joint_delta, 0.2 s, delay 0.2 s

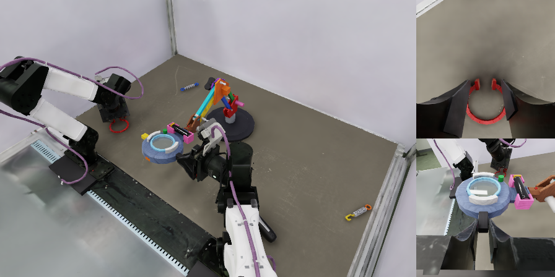R joints 37 37 13 19 -50 5, 106 -58 193, 3 100 -6, 99 -4 -16, 16. L joints 6 65 19 -15 -35 -45, 205 403 22, 34 61 -71, 87 -49 0, 52. Camera -230 -399 776, 54 42 -73, 60 -80 -1

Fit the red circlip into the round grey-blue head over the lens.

R500500500500500500484 L501501500501500501458
